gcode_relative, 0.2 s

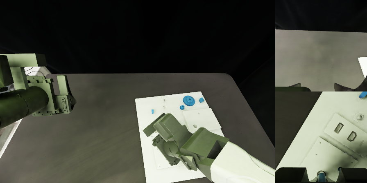R 183 -114 50, 19 14 -97, 60 -80 0, 14. L 333 245 234, 74 -1 -67, -1 -100 0, 72. Camera 142 13 564, 56 -3 -83, -5 -100 0

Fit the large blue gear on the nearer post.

T1 G91 G1 X-0.8 Y0.3 Z-2.0 A-0.3 B0.4 C0.3 S0.0
